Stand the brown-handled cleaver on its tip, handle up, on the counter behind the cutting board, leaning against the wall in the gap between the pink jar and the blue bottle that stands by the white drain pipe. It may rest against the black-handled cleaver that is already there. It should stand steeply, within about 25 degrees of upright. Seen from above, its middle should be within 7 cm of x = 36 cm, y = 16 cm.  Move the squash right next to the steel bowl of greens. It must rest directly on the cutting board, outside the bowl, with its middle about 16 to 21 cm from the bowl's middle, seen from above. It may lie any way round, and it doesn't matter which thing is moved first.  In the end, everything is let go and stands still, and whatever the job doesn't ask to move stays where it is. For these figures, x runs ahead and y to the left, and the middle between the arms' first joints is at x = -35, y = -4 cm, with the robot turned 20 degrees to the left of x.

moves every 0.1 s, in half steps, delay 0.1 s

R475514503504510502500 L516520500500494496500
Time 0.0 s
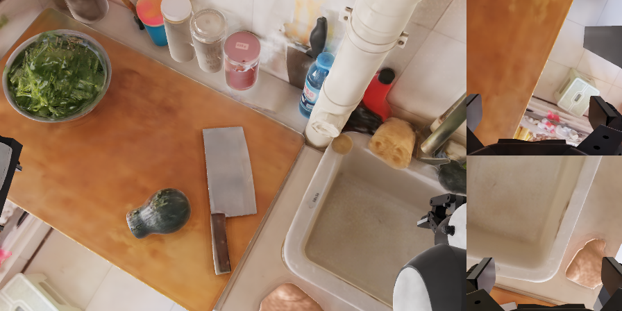C570 R567658268499600501483501402085e548574150 L412656289500600503487503401085e397575169

R451528506505522507500 L534540500501486494500
R430540510509530509500 L552562500499480490500
R419552506509534509500 L566582500499476488500
R417556504511536509500 L573592499498472486500
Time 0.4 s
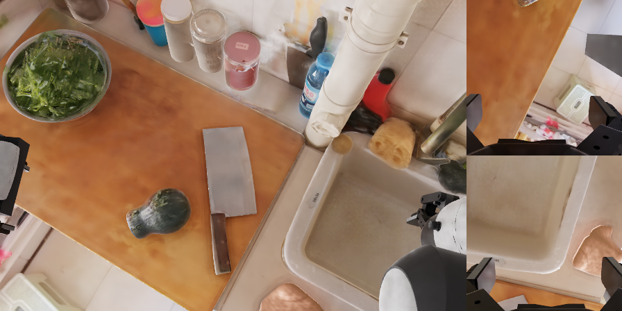C570 R561660270496600504473503404085e548574150 L416660289503600504492504400085e397574170

R442542499507526505500 L555572498499480490500
R444540497509526505500 L553570498499478490500
R439540501511530507500 L557570499499476490500
R429546502511534509500 L567578498499474488500
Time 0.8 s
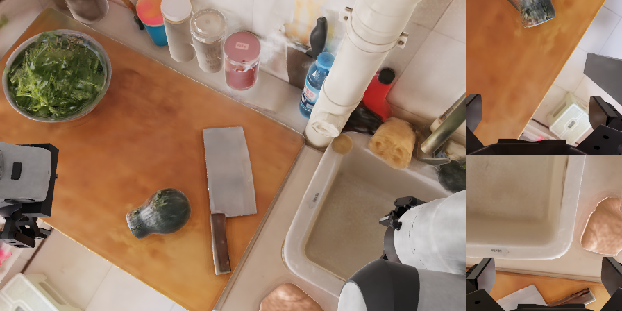C570 R552666271494599508460505409085e547574150 L424670290509600504503504400085e398573174

R444538497509524507500 L553566496499480492500
R444540497509526507500 L553570496497478492500
R439542501509530507500 L555574498497476490500
R431546502511534509500 L563584499499472488500
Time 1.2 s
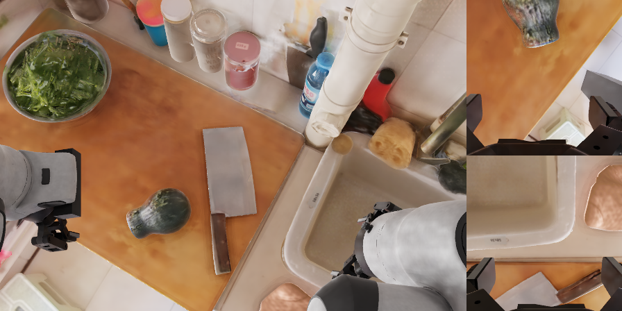C570 R543671272491599514447507415085e547574150 L431678290513599505513504401085e399571179

R446538498507524507500 L549568496499480492500
R446542500507526507500 L545576495497480492500
R441544503507530507500 L547580497497476490500
R431552506509534509500 L551590498497472488500
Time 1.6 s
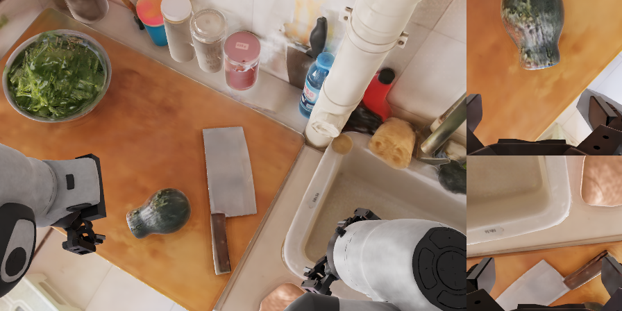C570 R534675273490598519436508423085e546574149 L438687290518598507523503403085e400568186

R447544502505524507500 L539574495497480492500
R441550503505526507500 L531570494497482494500
R435554506507532509500 L527564497499482494500
R433556508507532511500 L524560499499482494500
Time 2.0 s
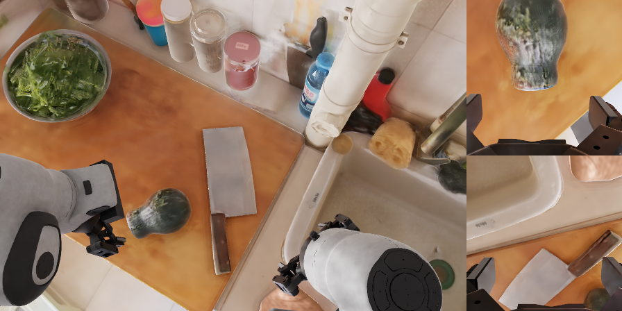C570 R526680274489596526426509434085e545573152 L444696290523597509532501405085e401567196

R425564505507534511500 L517548496498488496500
R423568505507538511500e469476577 L509534495498494500500
R429566506507536511500e464480580 L502520498
R429570506507536511500 L500512500
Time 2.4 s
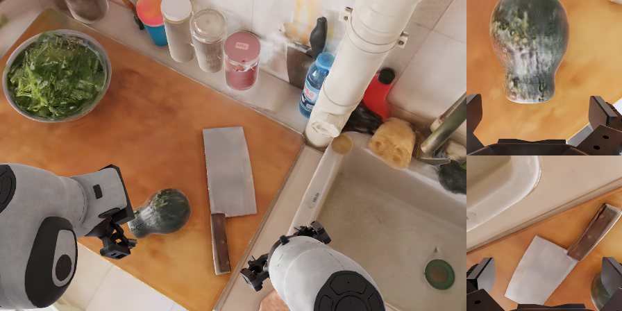C570 R513687276489594533414508449085e542571160 L447702289524597509537500407085e403566202

R432572510507538511500 L500508500
R438568513507536511500 L500508500
R436570513505536513500 L500510498
R438566515504534515500 L500508498
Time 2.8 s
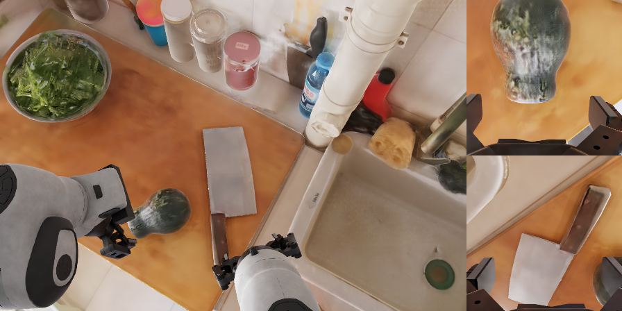C570 R505694276493591540407508464085e536570168 L446702290524597510538500407085e403566203

R442560515504530515500 L500506498
R448552514502526514500 L500504498
R462534512501516512500
R469526510501514510500
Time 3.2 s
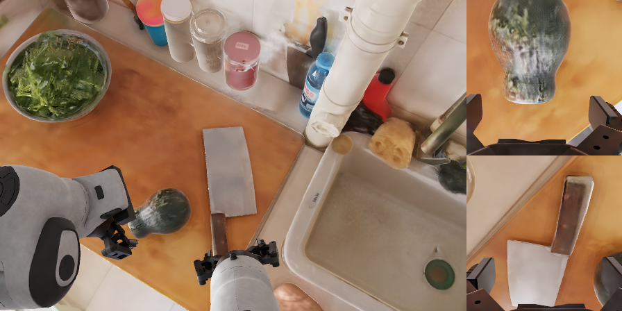C570 R498702277495590544403506478085e527571178 L447703290524597509538500408085e404566204

R473522509501512510500
R473522505501512508500
R475522503501510508500
R480518502501508506500 Le509500493
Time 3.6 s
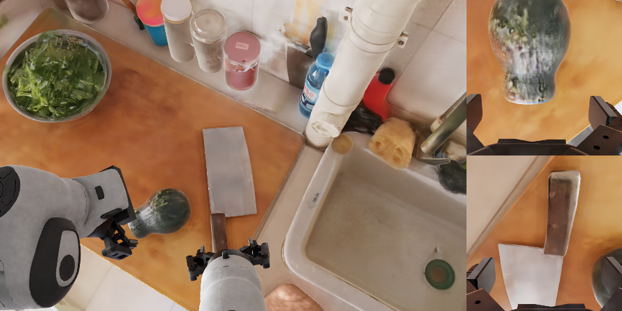C570 R494706278495589546401503485085e522572183 L447703290524597509538500408085e404566204

R482516502501508506500 Le509500493
R483516504502508504500
R487514505502508504500 L496498502
R493508505502506502500 L494498503
